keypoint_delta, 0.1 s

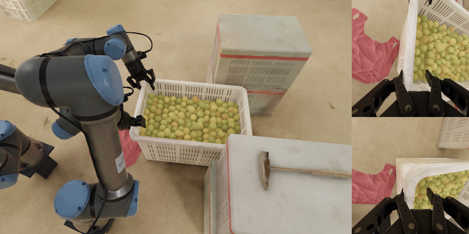R -139 788 719, 38 88 -29, 92 -40 0, 57. L -164 782 496, 37 88 31, 92 -39 0, 56. Camera 1073, 0 82 57, 100 0 0

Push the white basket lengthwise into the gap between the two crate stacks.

R501500500504499500495502500 L499501500497501499506498499
